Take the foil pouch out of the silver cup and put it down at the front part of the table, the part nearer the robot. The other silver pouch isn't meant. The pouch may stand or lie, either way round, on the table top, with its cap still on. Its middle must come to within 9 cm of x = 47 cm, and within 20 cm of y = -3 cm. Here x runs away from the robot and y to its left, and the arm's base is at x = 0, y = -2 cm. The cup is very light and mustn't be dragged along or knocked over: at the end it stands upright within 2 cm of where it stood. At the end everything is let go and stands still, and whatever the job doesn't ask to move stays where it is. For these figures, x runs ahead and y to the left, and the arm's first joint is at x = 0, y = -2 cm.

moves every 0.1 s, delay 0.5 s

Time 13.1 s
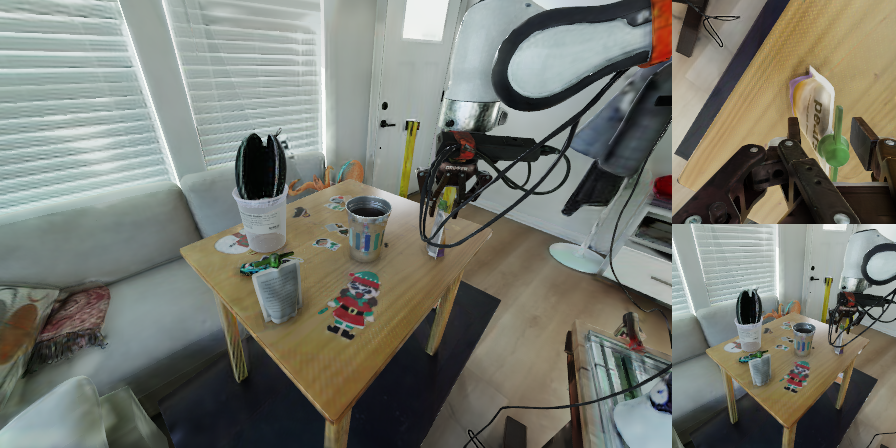C532 R557572371501600500401501515047e650484298

R503451498
R503462498
R503477499497500498500
R503487499497500498500
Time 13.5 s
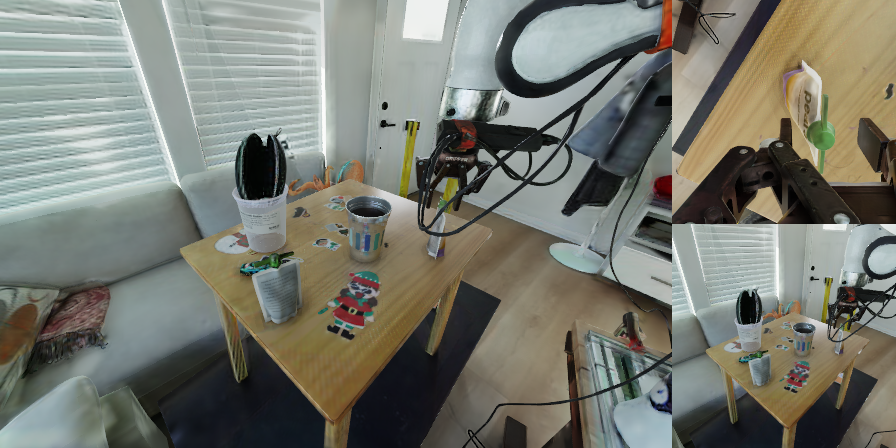C532 R555566372499600502401499515053e651484297

R503492500497500498500
R503494500497500498500
R502494500497500498500
R502494501497500498500
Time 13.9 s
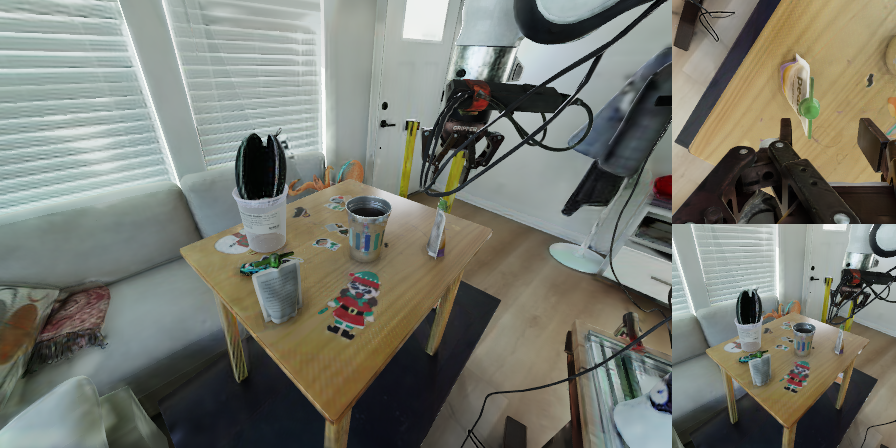C532 R555553371498600502401498515053e652484296

R501495501
R499497501
hold
hold
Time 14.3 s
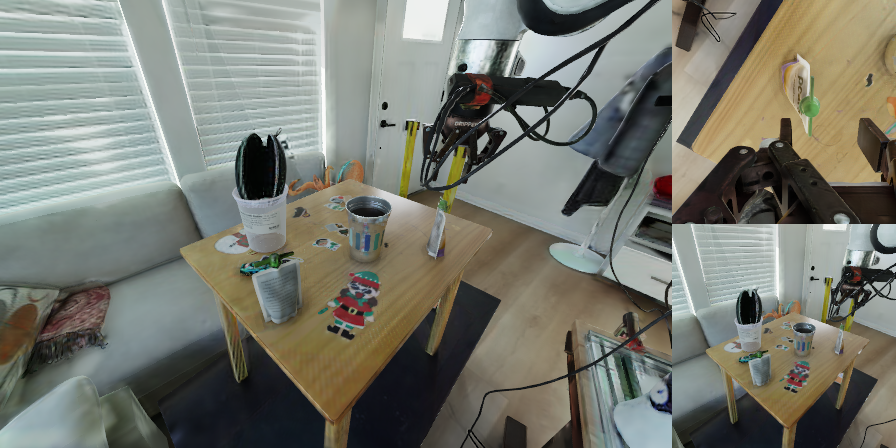C532 R556552371499600502401499515053e652484296

hold
hold
hold
hold
